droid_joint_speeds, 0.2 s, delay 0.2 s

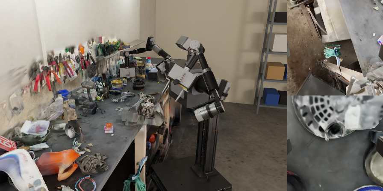R joints 59 19 -52 -107 111 87 -54, 320 -546 85, 1 9 -100, 99 -14 -1, 82. L joints -19 43 -46 -114 86 -125 79, 358 425 325, 57 0 -82, 50 -79 35, 82. Camera 948 1616 805, -32 -88 -34, -94 34 0

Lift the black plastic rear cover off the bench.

[-0.07, 0.01, -0.02, -0.03, -0.04, -0.09, 0.00, 0.48, 0.00, 0.00, 0.00, 0.00, 0.00, 0.00, 0.00, 0.00]
